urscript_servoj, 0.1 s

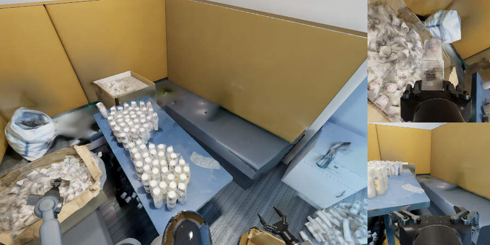R joints -94 71 101 117 29 -27 -76, 300 -439 434, 88 40 -26, 42 -91 2, 103. L joints 93 -39 -91 -93 -124 23 -50, 351 814 379, 64 50 -58, 73 -17 66, 51. Camera -59 21 1431, 70 4 -71, 9 -100 4
servoj([-1.6447, 1.2331, 1.7590, 2.0454, 0.4994, -0.4745, -1.3184]) # right
rq_move(0) # right
servoj([1.6303, -0.6839, -1.5900, -1.6174, -2.1666, 0.3970, -0.8643]) # left
rq_move(128) # left

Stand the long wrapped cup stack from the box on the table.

servoj([1.6932, -0.7264, -1.5700, -1.7038, -2.0939, 0.3739, -0.7263]) # left
rq_move(176) # left
